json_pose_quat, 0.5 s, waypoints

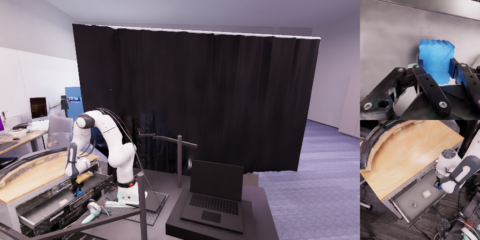R 439 43 -164, -1 0 -100, -8 100 1, 36. Camera -738 932 755, 31 -92 -24, -95 -32 0
{"arm": {"position": [0.439, 0.043, -0.164], "rotation": [0.005, 0.042, -0.999, -0.002], "gripper": 0.036}}

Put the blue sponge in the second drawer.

{"arm": {"position": [0.451, 0.046, -0.186], "rotation": [0.004, 0.034, -0.999, -0.002], "gripper": 0.000}}
